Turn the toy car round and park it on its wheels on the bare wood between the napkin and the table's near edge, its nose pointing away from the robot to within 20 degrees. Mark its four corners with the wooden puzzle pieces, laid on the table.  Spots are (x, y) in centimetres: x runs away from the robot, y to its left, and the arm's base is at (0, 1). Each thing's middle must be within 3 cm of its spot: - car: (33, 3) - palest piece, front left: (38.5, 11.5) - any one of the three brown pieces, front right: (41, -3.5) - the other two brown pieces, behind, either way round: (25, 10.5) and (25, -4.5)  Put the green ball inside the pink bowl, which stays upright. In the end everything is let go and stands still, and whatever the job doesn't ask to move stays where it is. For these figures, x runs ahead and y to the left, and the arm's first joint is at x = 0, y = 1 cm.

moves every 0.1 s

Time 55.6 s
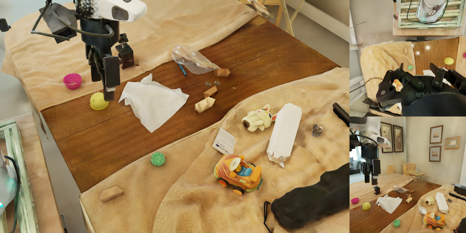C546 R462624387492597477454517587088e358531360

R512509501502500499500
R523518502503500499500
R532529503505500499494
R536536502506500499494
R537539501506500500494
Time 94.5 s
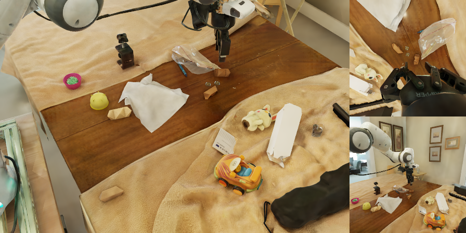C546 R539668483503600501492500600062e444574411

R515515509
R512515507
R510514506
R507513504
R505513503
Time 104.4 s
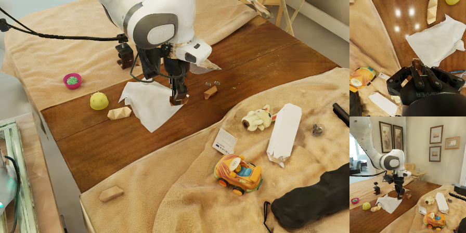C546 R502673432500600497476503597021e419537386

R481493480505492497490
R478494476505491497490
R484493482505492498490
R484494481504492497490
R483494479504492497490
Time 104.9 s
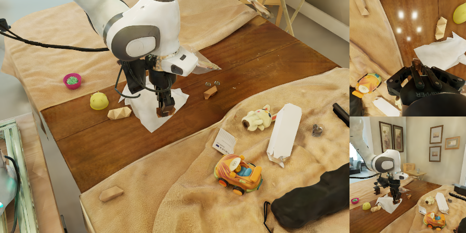C546 R492674421500600497469502595021e411533381

R481496475504491497490
R487495482504493497490
R488498480504493497490
R488500478504492496490
R486504474504491496490
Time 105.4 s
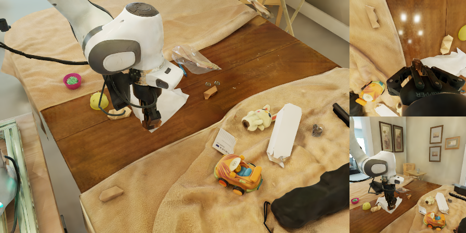C546 R482676410499600498463501593021e405530378

R492502480504493496490
R498509487503494496490
R504513495503494496490
R508517499503494496490
R511518500503495496490
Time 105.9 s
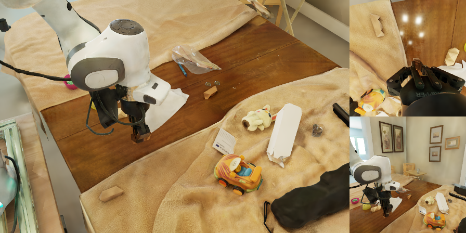C546 R476681403500600499460501592021e404530377

R515518501503496497490
R517516503502496497490
R519514504502496497490
R520510505502496497490
R520509506502496496490
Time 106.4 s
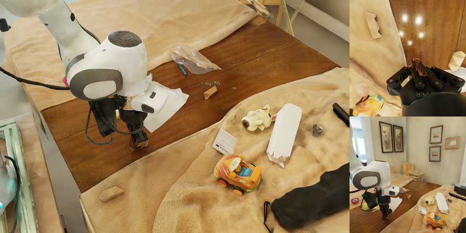C546 R474687402499600500459500591021e409531378

R521508506502496496490
R521509505502496496490
R521509505501496497490
R521507505501496497490
R521504505501497497490
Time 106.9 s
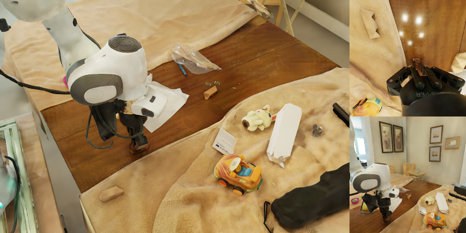C546 R474690402499600500459500591021e411532378

R522502507502497496490
R523500507502497496490
R522500507502497496490
R522500507502497497490
R519501506501497498490
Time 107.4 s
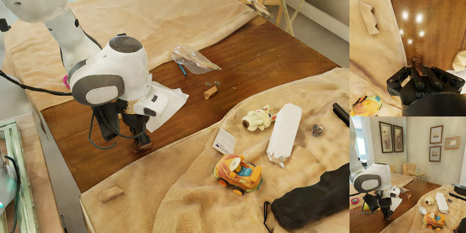C546 R477690403501600501458500591021e413533379

R514501504
R508502502
R502501501
hold
R498499501
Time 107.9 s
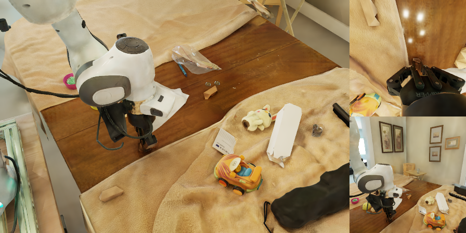C546 R480691404502600501456500590021e415534379

R498498501
R498498501
R498498501
R498498500
R498498500
R498498499
R498498499
R498498499
R498498499
R498498500
R498499500
R498499500
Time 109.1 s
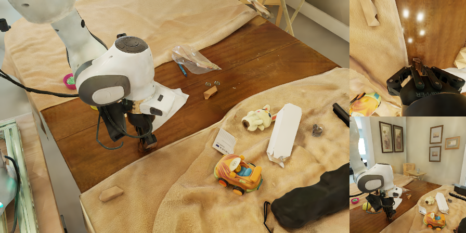C546 R480690404502600501456500590021e415534379

hold
hold
hold
hold
R500500500500501500524
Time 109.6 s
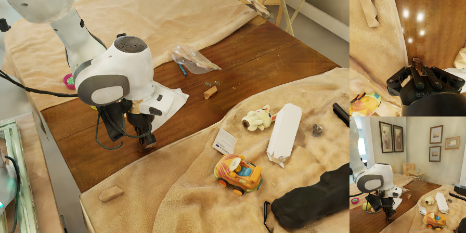C546 R480690404502600501456500590021e414534379

R500500500500501500524
R500499500500501500524
R500498500500501500516
R500484500500501500506
R500470500
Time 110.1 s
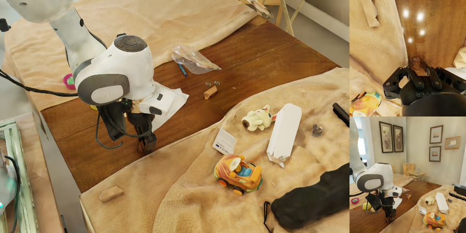C546 R480689404502600501456500590045e413533379

R508455510499498502500
R518445521498495504500
R527453530498493504505
R534465535498492505505
R535480537498492505500
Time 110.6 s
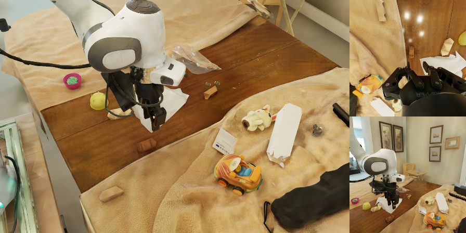C546 R486671411500600499453501588050e404530377

R527494528498494505500
R529502529498494506500
R532506530497493506500
R538506535497492506500
R532507528497493505500
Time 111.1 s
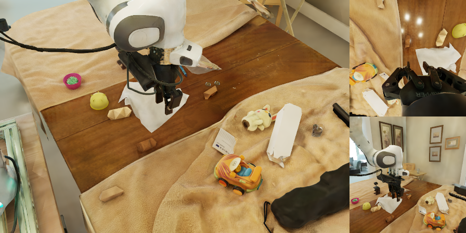C546 R495667422495600497448500585050e411533381

R534509529497493505505
R536510529496493505505
R540509534496492505500
R533510527496493504500
R535511529496493505500
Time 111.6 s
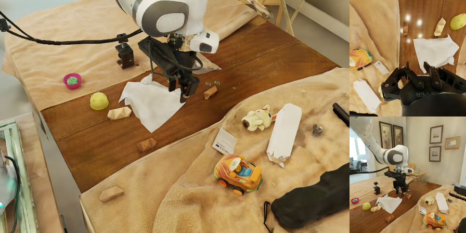C546 R504667432492599495443500582055e421538386

R537512530496493505500
R541512534495492505500
R534512526496493504500
R535514528496493504505
R537514529495492504505
